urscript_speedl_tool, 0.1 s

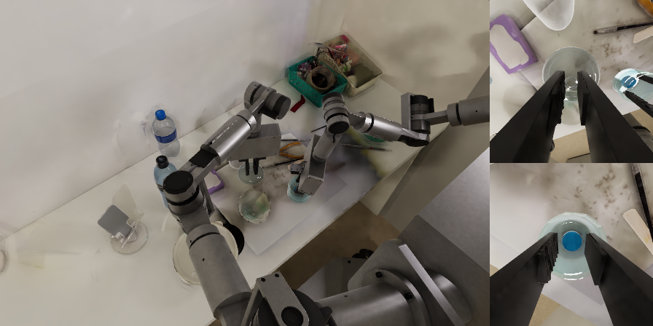R 167 909 565, -17 98 4, 23 0 97, 34. L 18 844 584, 0 100 0, 99 0 14, 15. Camera 952, 0 81 58, 100 0 0

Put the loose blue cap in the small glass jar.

speedl(in_tool([-0.007, 0.002, -0.064, 0.00, 0.00, 0.00]), a=5) # right
rq_move(138) # right
speedl(in_tool([0.000, 0.000, 0.000, 0.00, 0.00, 0.00]), a=5) # left
rq_move(255) # left
